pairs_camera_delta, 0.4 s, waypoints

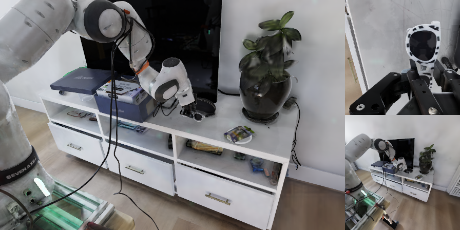R 100 -8 1178, 30 58 76, 47 -78 41, 28. Camera 700, -7 -84 -54

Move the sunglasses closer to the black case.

position x=-7 y=+6 z=-8 rotation rx=+1.9 ry=+0.4 rz=-1.1 grip=-28
